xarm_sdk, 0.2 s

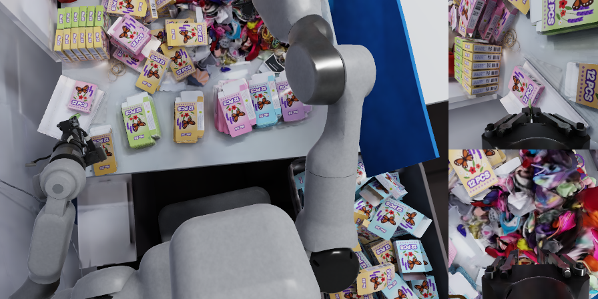R 658 -228 127, 12 -7 -99, 82 -56 14, 33. L 478 326 77, 71 7 -70, -70 -6 -71, 2. Camera 109 -29 1145, 17 -4 -98, -21 -98 0
right.set_servo_cartesian([657.6, -228.4, 126.8, 171.9, -0.4, 55.5])
right.set_gripper_position(316)
left.set_servo_cartesian([478.1, 325.9, 76.9, -134.6, 0.4, -84.7])
left.set_gripper_position(22)

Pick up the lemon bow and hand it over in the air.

right.set_servo_cartesian([658.2, -230.4, 116.7, 172.0, -0.5, 55.3])
right.set_gripper_position(305)
left.set_servo_cartesian([476.5, 328.8, 63.0, -135.0, 0.4, -84.4])
left.set_gripper_position(0)
